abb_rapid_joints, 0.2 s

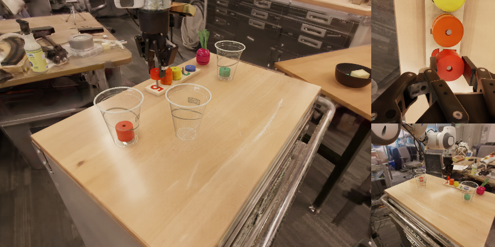R joints -2 60 9 -52 -9 111 -86, 783 38 61, 0 -1 -100, -100 -5 0, 37. Camera 341 455 348, 49 -62 -62, -77 -64 4
MoveAbsJ [-1.8,60.3,8.9,-52.2,-8.7,111.4,-85.7], vmax, fine, tool0;
g_MoveTo 36.8;

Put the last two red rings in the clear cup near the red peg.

MoveAbsJ [-2.0,58.0,9.1,-52.2,-8.3,108.8,-85.6], vmax, fine, tool0;
g_MoveTo 0.0;
